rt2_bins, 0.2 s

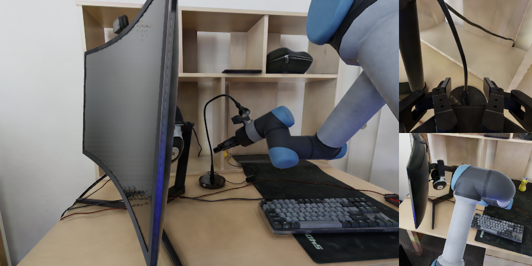R 779 180 166, 65 56 -52, 64 -76 -2, 49. Camera 22 393 375, 97 -16 -18, -16 -99 -1

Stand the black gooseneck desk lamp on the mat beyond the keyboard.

0 128 128 128 128 128 128 107
